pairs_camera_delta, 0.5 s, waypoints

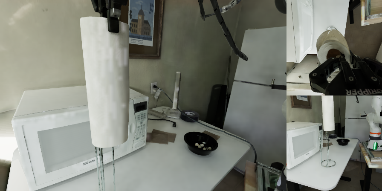R -65 -138 278, -1 96 27, 66 21 -72, 19. Camera 520, 4 -96 -29

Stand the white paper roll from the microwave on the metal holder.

position x=+1 y=+2 z=+7 rotation rx=+1.4 ry=-1.1 rz=+1.1 grip=-19
